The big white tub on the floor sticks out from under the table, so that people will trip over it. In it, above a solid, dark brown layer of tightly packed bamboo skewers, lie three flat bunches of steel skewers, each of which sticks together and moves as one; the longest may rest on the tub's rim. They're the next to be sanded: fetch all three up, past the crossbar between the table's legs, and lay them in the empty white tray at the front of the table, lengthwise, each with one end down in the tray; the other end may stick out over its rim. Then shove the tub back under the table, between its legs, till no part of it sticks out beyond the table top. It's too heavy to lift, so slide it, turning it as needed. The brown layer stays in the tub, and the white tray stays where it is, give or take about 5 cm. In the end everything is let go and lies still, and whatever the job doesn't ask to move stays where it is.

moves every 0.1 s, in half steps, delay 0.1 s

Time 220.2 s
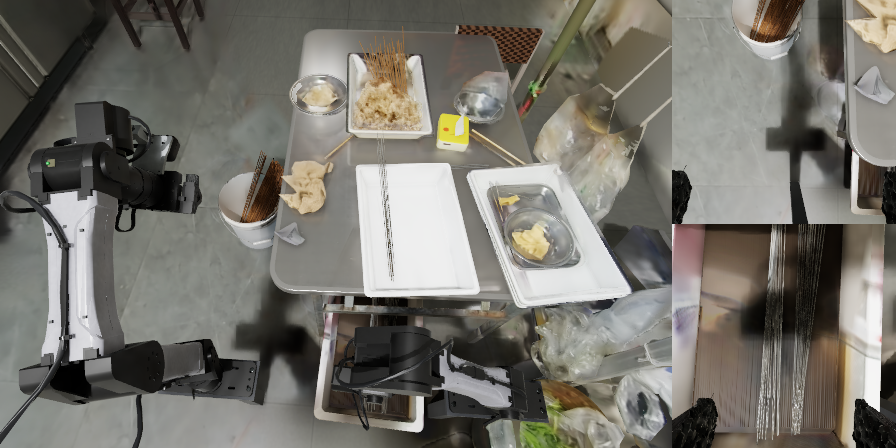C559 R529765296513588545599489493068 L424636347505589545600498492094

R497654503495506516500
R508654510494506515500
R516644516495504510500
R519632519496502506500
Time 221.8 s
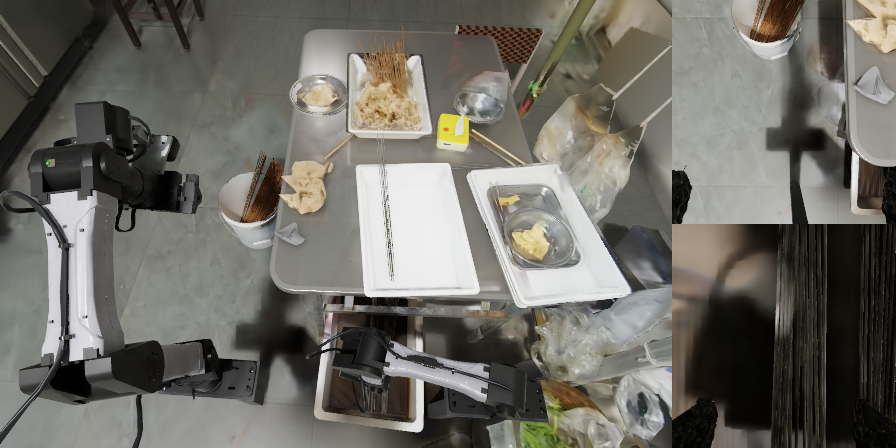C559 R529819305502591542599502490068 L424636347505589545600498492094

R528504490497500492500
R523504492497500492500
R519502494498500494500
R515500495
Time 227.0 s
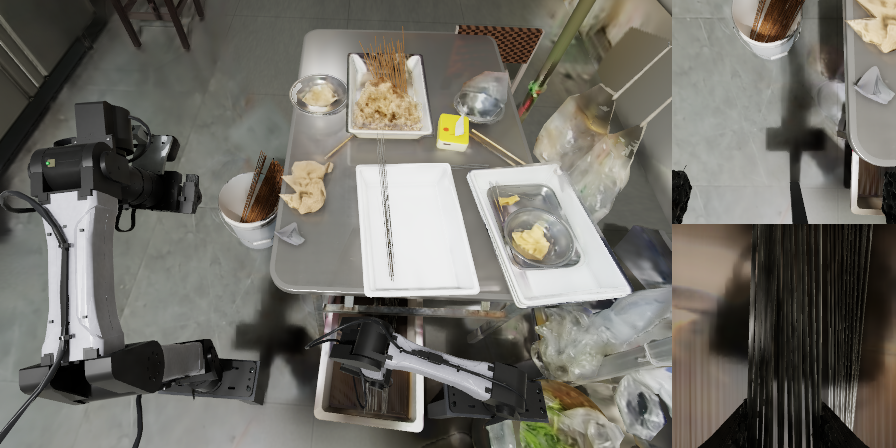C559 R530806305506591540599499488030 L424636347505589545600498492094

R484456404497488499490
R476440381497488499490
R475426369497490499490
R481422365497494499490
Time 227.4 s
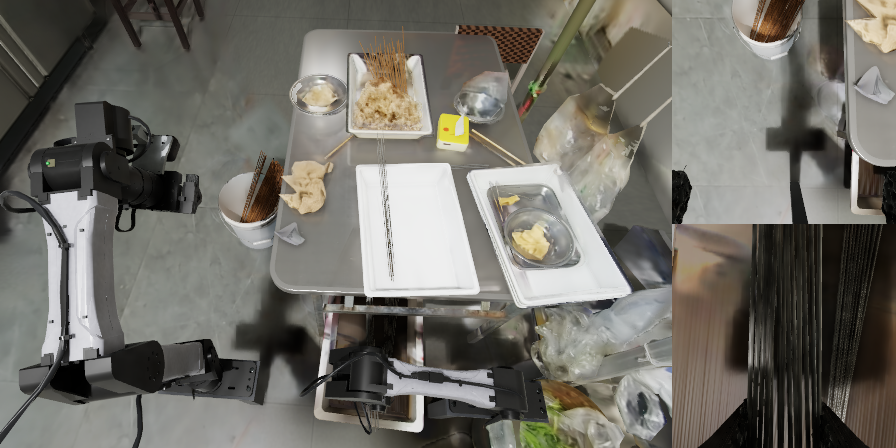C559 R526799290501591541600499500030 L424636347505589545600498492094

R495414367500496494490
R509408372501496491490
R518390392507498489490
R523372414513498487490
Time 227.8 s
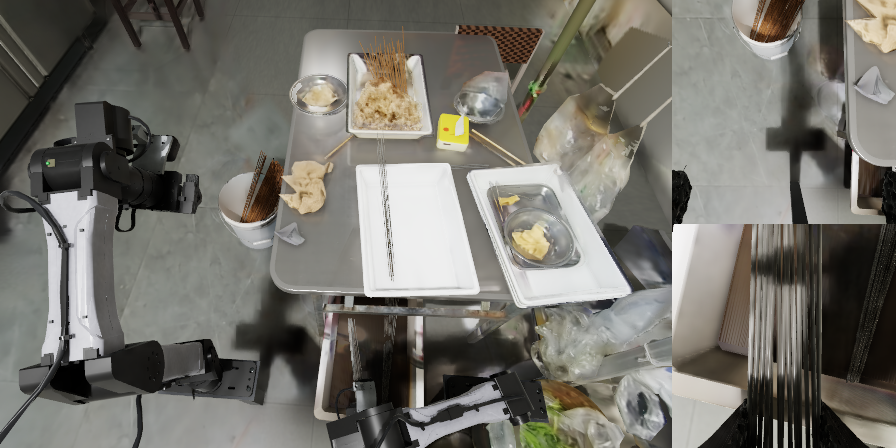C559 R518787268493591540599503511030 L424636347505589545600498492094

R524352454522498484490
R525338485531498485490
R530330521537496483490
R534328539541494484490
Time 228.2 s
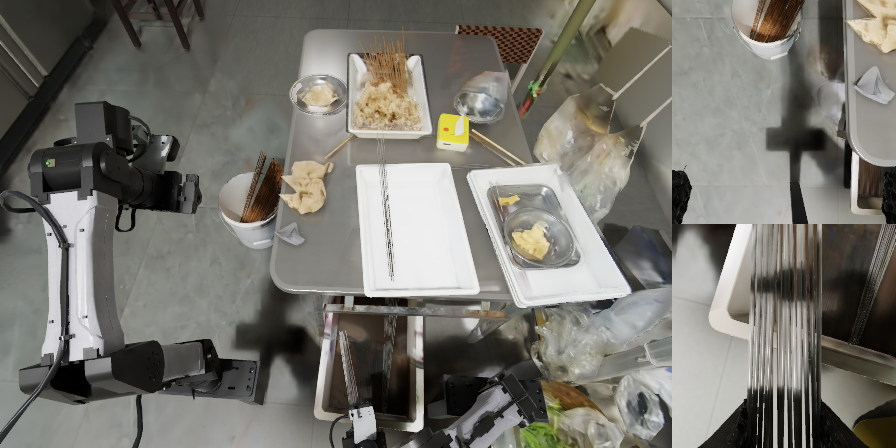C559 R514762252488589544598505517030 L424636347505589545600498492094

R537328559540494482490
R536328570540492482490
R536336593538494481490
R536342612535494478490
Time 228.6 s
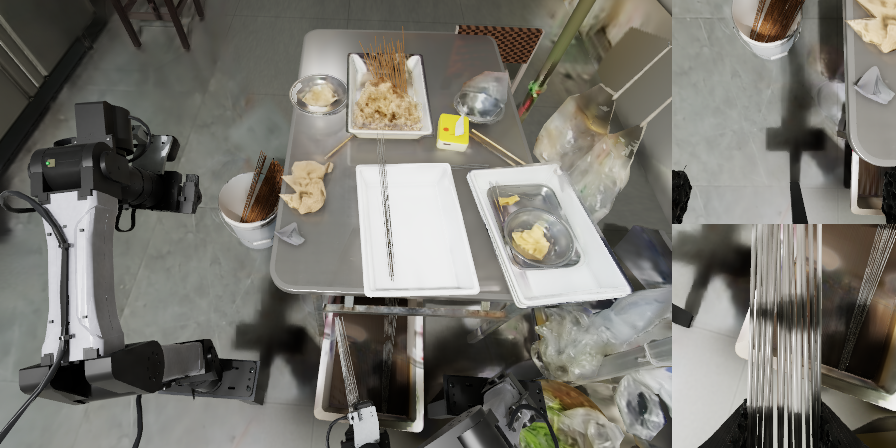C559 R513735255484582555598505521030 L424636347505589545600498492094

R538358637528496478490
R542368648526496476490
R548386655519496475490
R548400653513496477490
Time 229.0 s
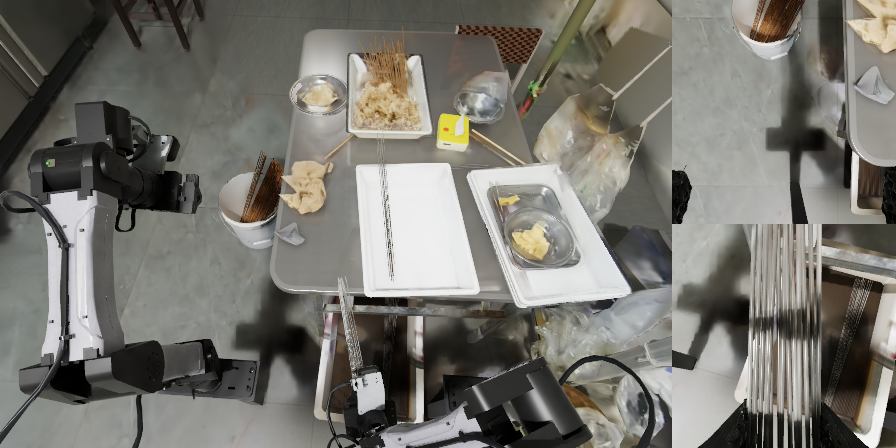C559 R514712274486577562598503518030 L424636347505589545600498492094

R553416655507496477490
R556428652503496478490
R555438650500496481490
R550446646497494484490
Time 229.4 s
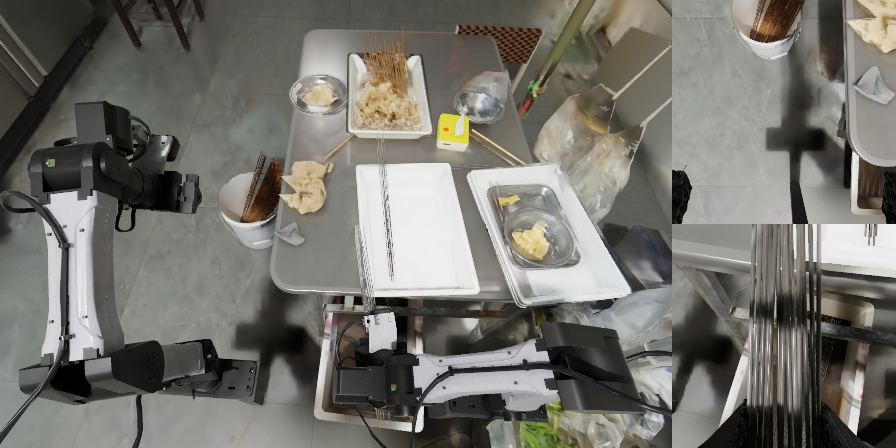C559 R520698297492576565599499512030 L424636347505589545600498492094

R541456640492492488490
R532458639488490496490
R520454641488488502490
R507440650491486511490
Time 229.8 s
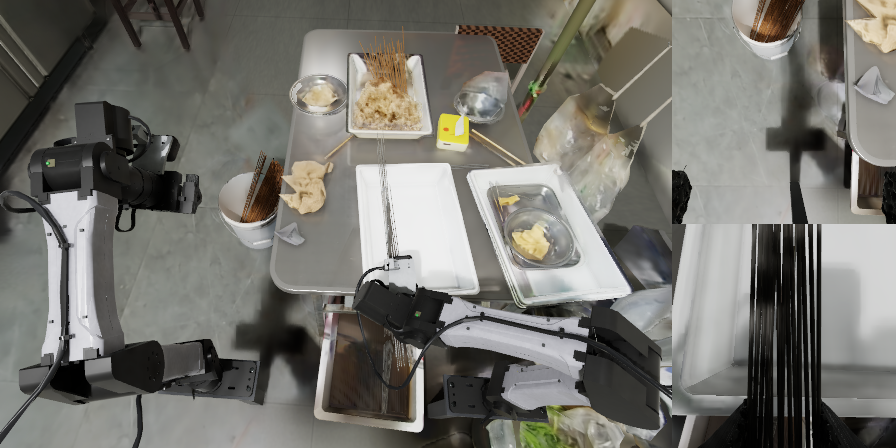C559 R534692321506578563599489504030 L424636347505589545600498492094

R500438656495484516490
R504450661494484515490
R509472664494484515490
R511480668495484516490
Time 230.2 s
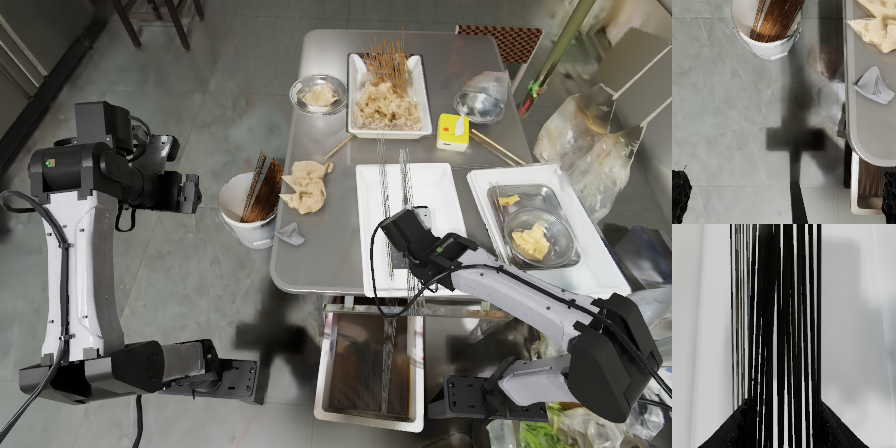C559 R545684348509581557600490499030 L424636347505589545600498492094

R509506662499486517490
R505526659502486518490
R493554623504484518490
R484568596508484518490
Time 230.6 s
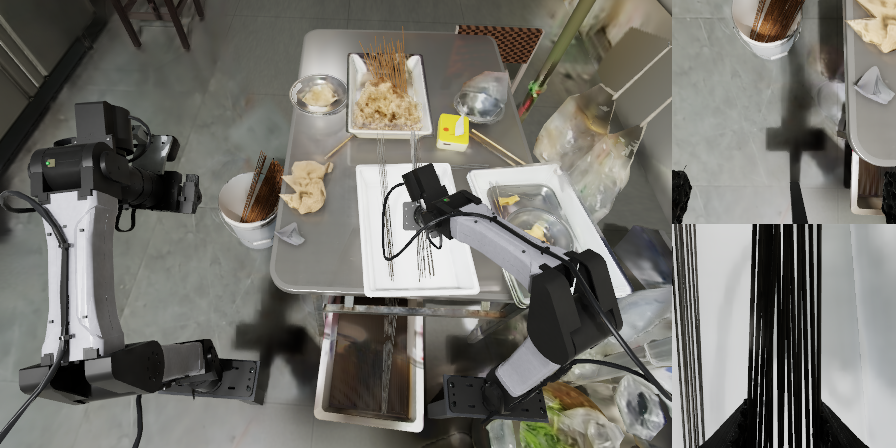C559 R552687367509585552600491497030 L424636347505589545600498492094

R473558568513484519490
R469552557515486518490
R471546544512488517490
R476542540512492517490
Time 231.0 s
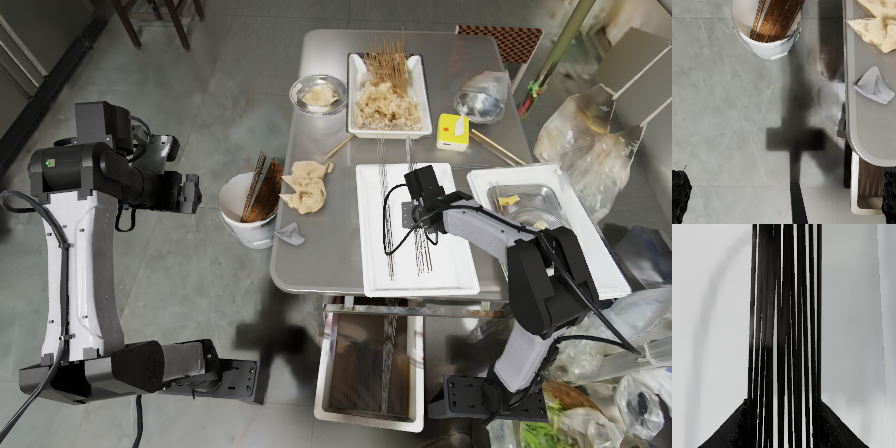C559 R554699375507586551600492500030 L424636347505589545600498492094

R478532535511492515490
R478526535511492515490
R479520532511492515490
R479520530510494516490
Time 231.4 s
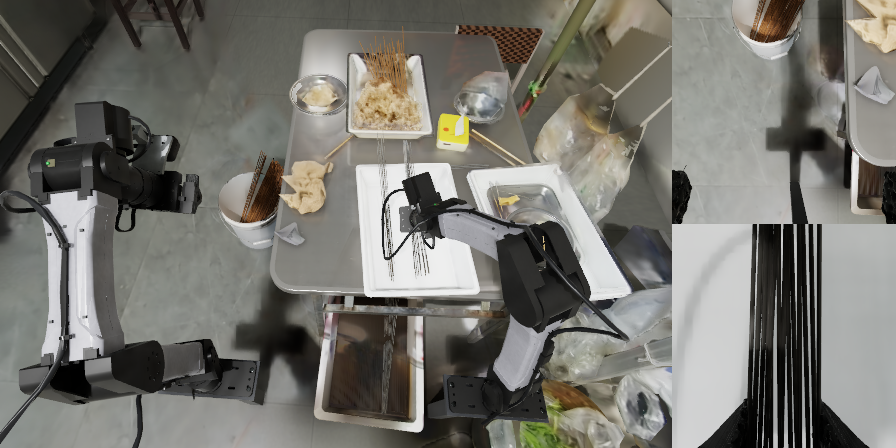C559 R553705376506585552600493501030 L424636347505589545600498492094

R480514528509494514528
R480510528509494514528
R482506527507494515523
R484510520505494513500
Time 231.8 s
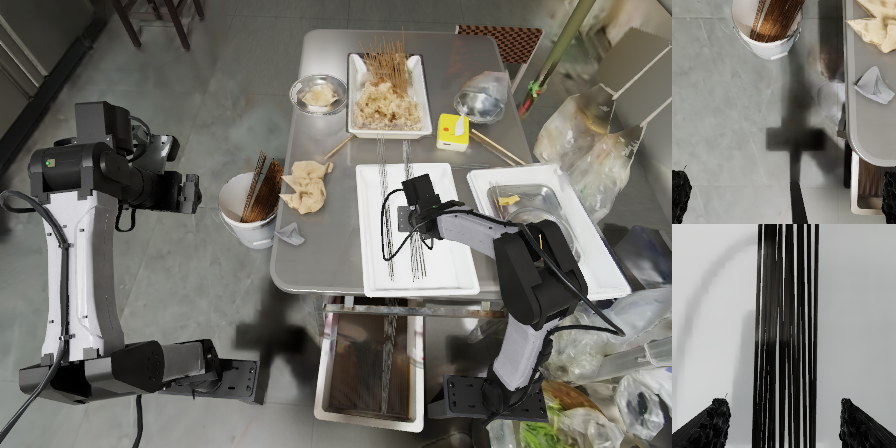C559 R552706378505584554600494501056 L424636347505589545600498492094

R486512515502494512500
R486514515502494512500
R487514511501494510500
R489512506498494507500
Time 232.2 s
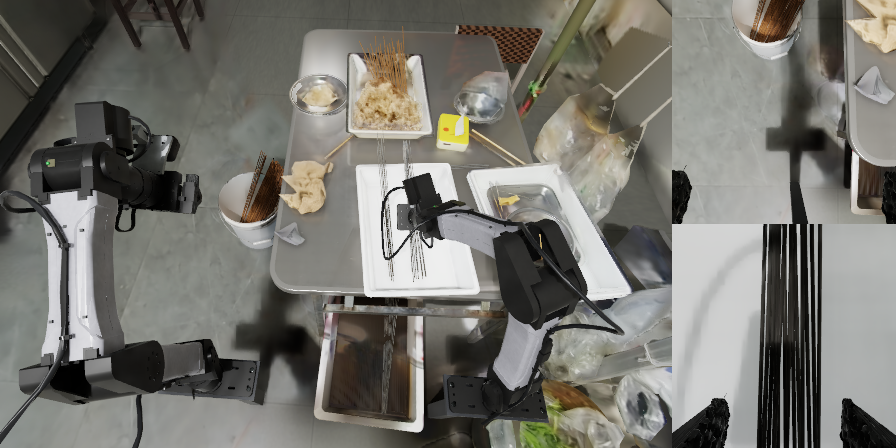C559 R552706379503583556600496501056 L424636347505589545600498492094

R490506501499494504500
R496502499
hold
hold
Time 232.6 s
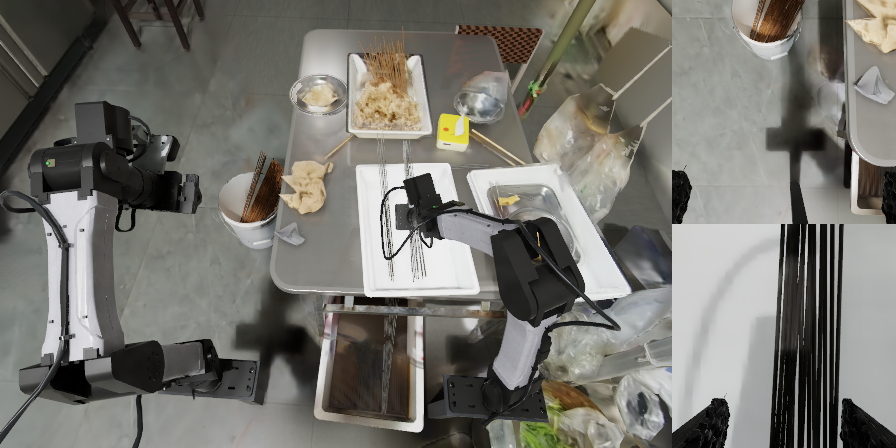C559 R550707380498583556600499504056 L424636347505589545600498492094

R503502497
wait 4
R500464500500502500510
R500426500500502500510
R497378486500502500505
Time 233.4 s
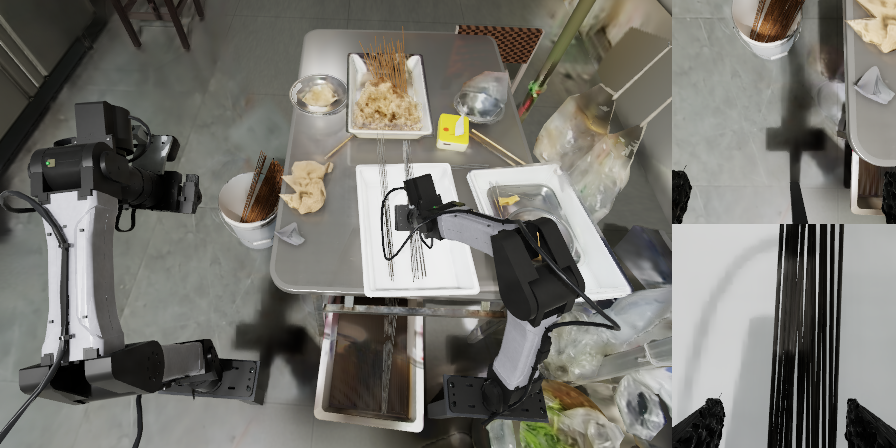C559 R551707380498583555600499504061 L424636347505589545600498492094

R493326479
R485326431505502502500
R480358384501504502500
R474424336491504499500
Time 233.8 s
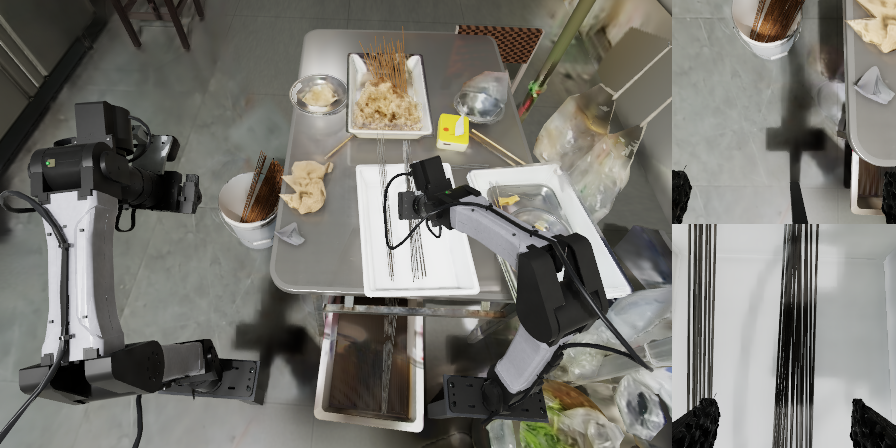C559 R551691378498583556600500504066 L424636347505589545600498492094

R477478314485506494500
R489512312483510493500
R496518320487514494500
R497520330492516496500
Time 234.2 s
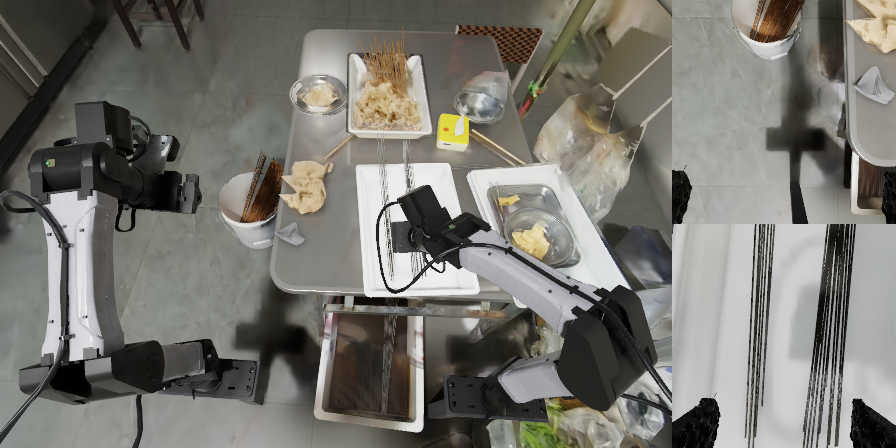C559 R542683348494586551600501509066 L424636347505589545600498492094

R499522336497518497500
R503538347499520496500
R505554354499522496500
R511580376499524496500
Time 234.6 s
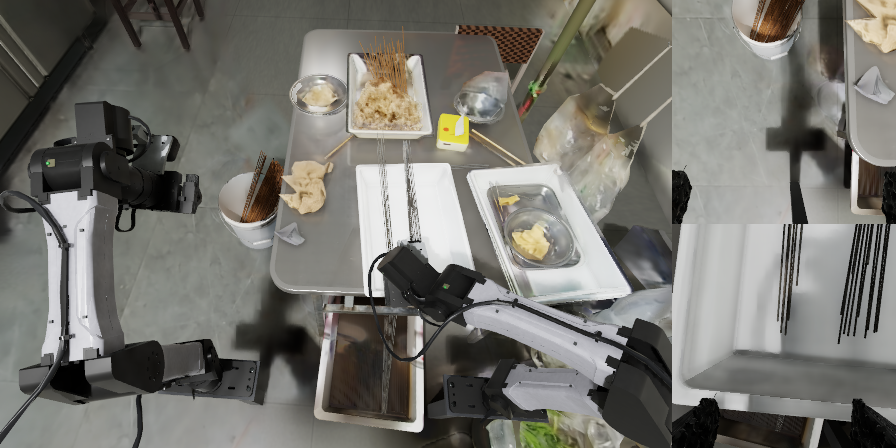C559 R538689324494588547599501511066 L424636347505589545600498492094

R509596397501526497500
R508614423504528499500
R495628442506526500500
R487634462506526504500
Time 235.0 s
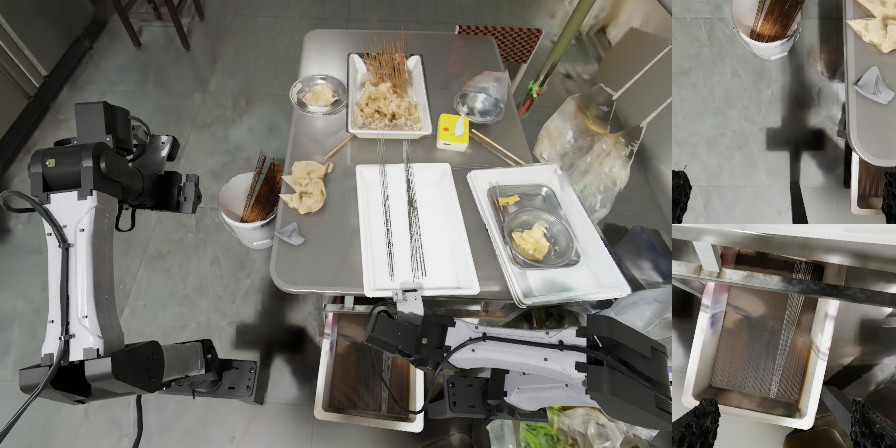C559 R539710301503591540600494507066 L424636347505589545600498492094

R478636472508524510500
R476640485505522513500
R473644490503518516500
R476646498500516519500
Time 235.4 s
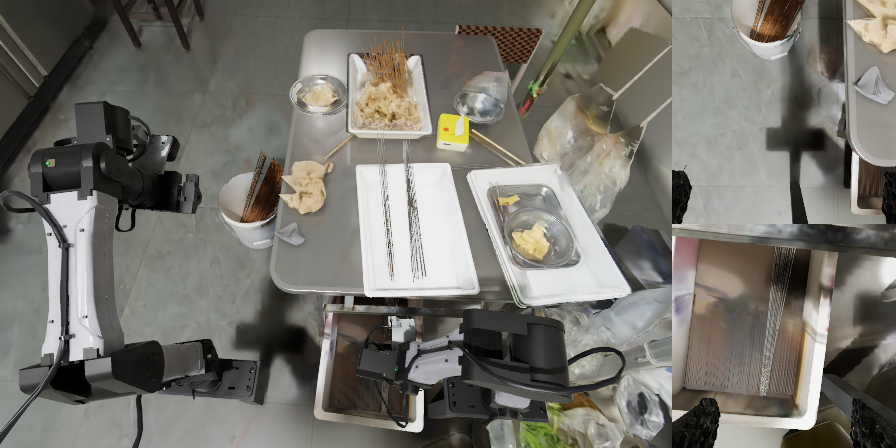C559 R540736295511592538599488498066 L424636347505589545600498492094

R476650498496514520500
R478652499494512521500
R474654505493512522500
R470654512493514523500
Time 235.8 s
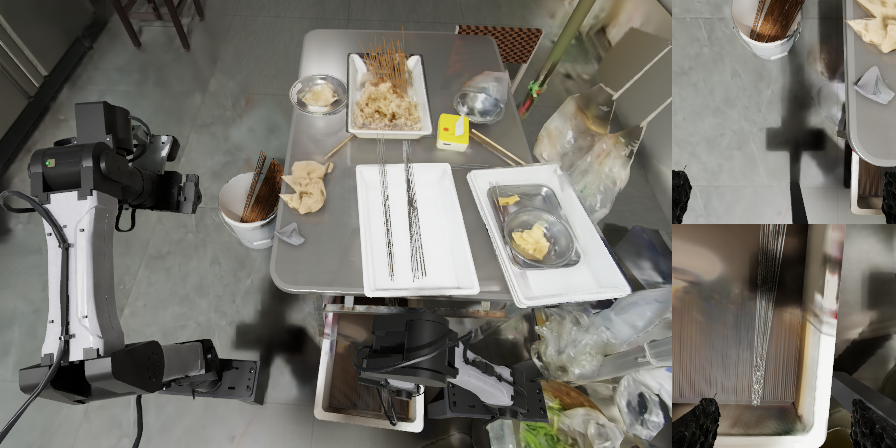C559 R544759293514593535599487495066 L424636347505589545600498492094

R475654515493512522500
R486654515491508518500
R493654517493506515500
R503644520493504511500
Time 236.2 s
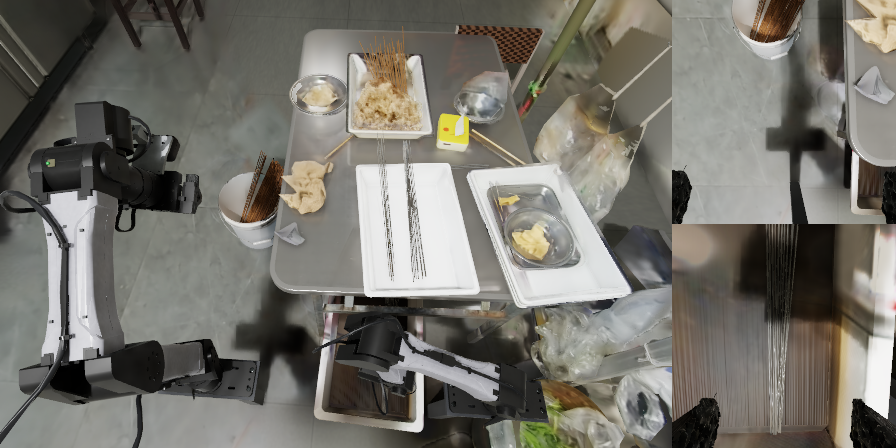C559 R543790295508596528599496487066 L424636347505589545600498492094

R503636522494500506500
R500612523495498504500
R501594521
R505570515497496497500
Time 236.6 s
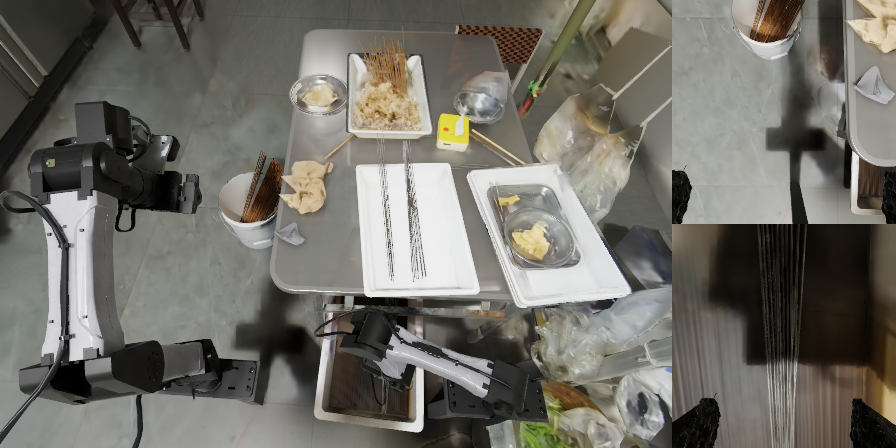C559 R544812299503597526599501484066 L424636347505589545600498492094

R510558509496496495500
R515546506497496492500
R518540502497496491500
R520526495497496491500
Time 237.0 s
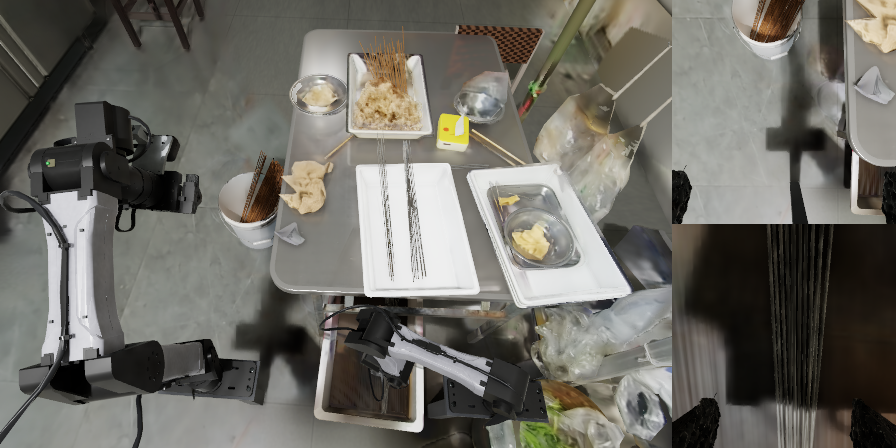C559 R542821302500596526599504485066 L424636347505589545600498492094

R523514492494498489500
R524508490494500489500
R522506490494500489500
R520506491496500489500
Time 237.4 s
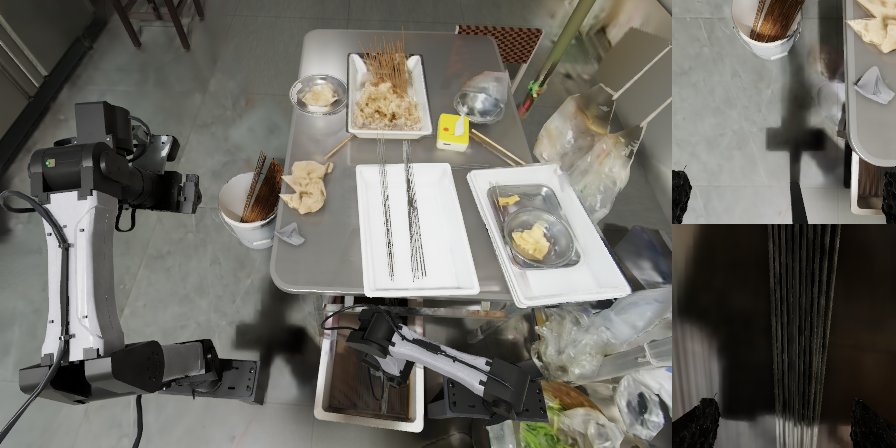C559 R542823303500597526599504486066 L424636347505589545600498492094

R522506490496500489500
R520506491497500491500
R518504492497500492500
R513502494498500494500
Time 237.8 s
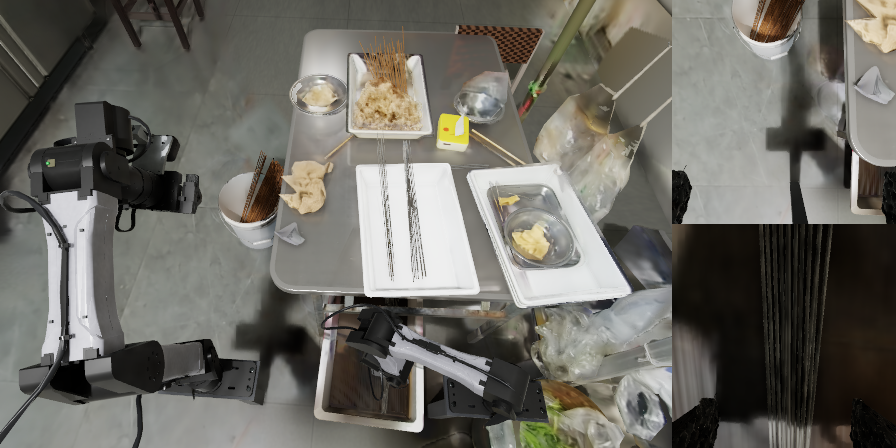C559 R544824302502597525599502486066 L424636347505589545600498492094

R506500498
hold
R497498503
R497498503
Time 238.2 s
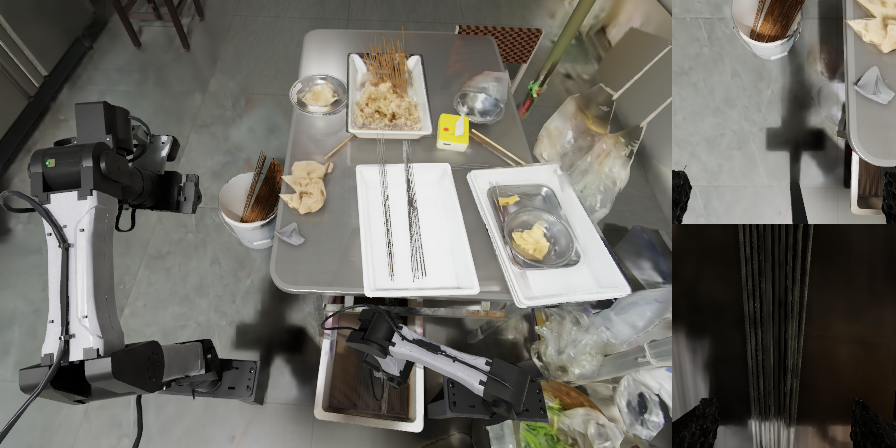C559 R545824301504597524599499486066 L424636347505589545600498492094

R497498503
R497498503
R497498503
R497498503
R497498503
R497500503
R495510504
R494522506502502499500
R498530505
R513530500
R522524497498502494500
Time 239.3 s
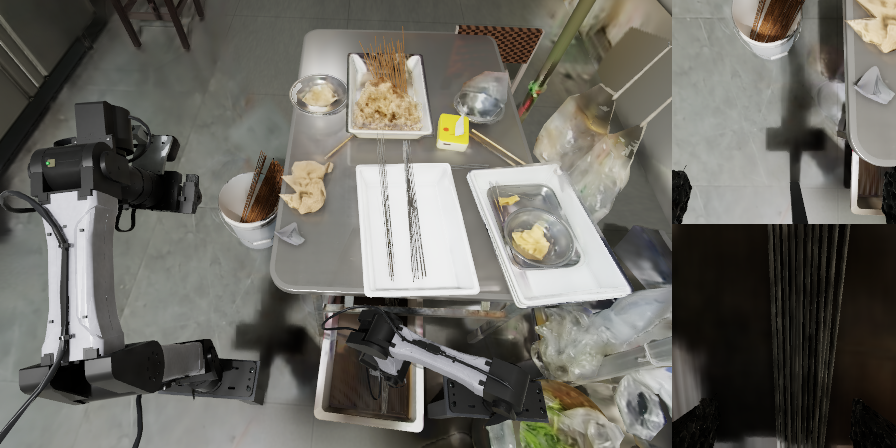C559 R542827303501597525599502486066 L424636347505589545600498492094

R524522496498502494500
R522516497498502494460
R525516494497502492460
R500500500500500500460
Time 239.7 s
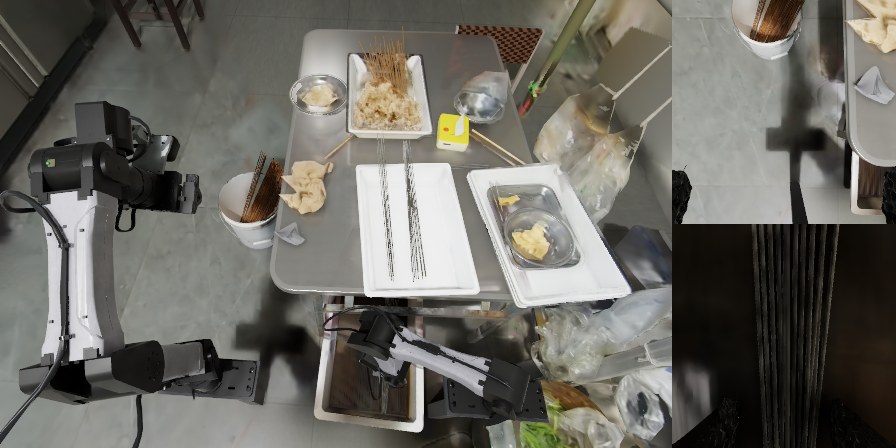C559 R543828303503597525599500486037 L424636347505589545600498492094

R500500500500500500473
R500500500500500500474
R499500498500500500474
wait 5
R496488499
R491476499
R486460496
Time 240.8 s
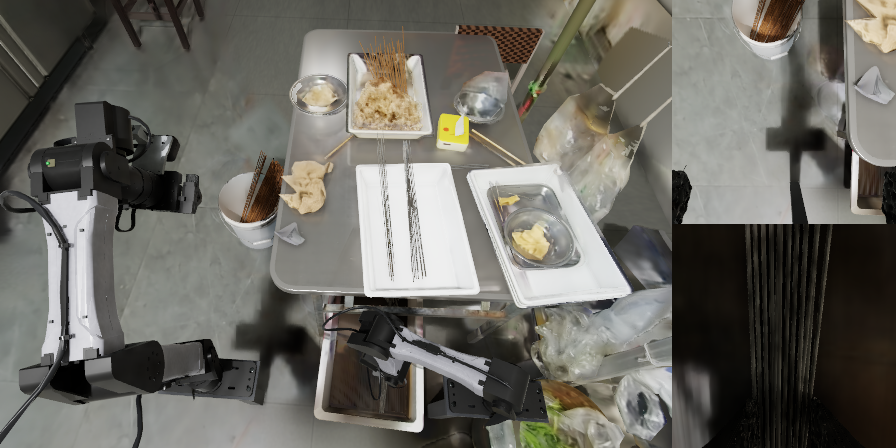C559 R543828303503597525599500486028 L424636347505589545600498492094

R473444496
R455426498
R443416500
R439408500500504506490
